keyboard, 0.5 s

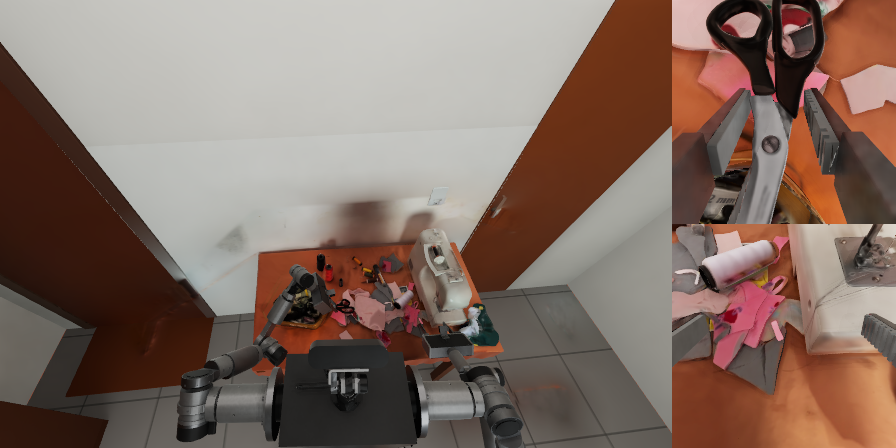R 412 1152 429, -4 63 78, 100 -1 6, 92. L 3 1192 525, 48 88 -8, 22 -20 -95, 31. Camera 1274, 1 76 65, 100 -1 0

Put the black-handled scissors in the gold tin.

L> r16 x22
